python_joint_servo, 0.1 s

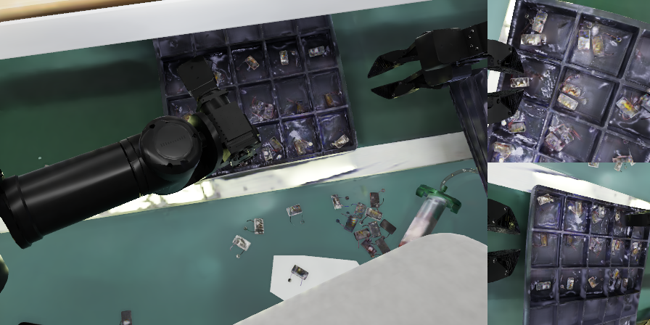R joints -38 -57 40 -92 1 4 65, 518 -254 153, 25 49 -84, 94 10 34, 20. L joints -68 29 -92 -97 145 -5 70, 452 15 71, 22 -8 -97, 31 -94 15, 19. Camera 151 50 861, 33 -5 -94, -16 -99 0
right.servo_j([-0.655, -0.996, 0.690, -1.608, 0.012, 0.077, 1.137])
right.gripper.move(0.020)
left.servo_j([-1.182, 0.508, -1.610, -1.689, 2.529, -0.081, 1.220])
left.gripper.move(0.019)

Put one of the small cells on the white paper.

right.gripper.move(0.019)
left.servo_j([-1.177, 0.503, -1.617, -1.673, 2.522, -0.078, 1.202])
